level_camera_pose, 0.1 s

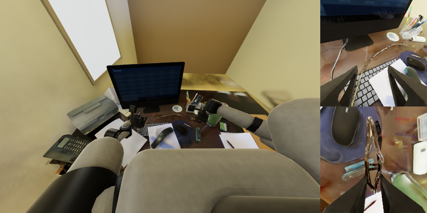R 299 550 395, -1 99 12, 51 -10 86, 25. L -120 514 390, 42 45 79, 91 -21 -36, 57. Base. Camera 678, 1 72 70, 100 -1 0
R575638349499599512551490586025 L470628348542545579591479464057 B500500500

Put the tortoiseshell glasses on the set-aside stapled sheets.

R585637340504599511569489572008 L470628348542545579591479464059
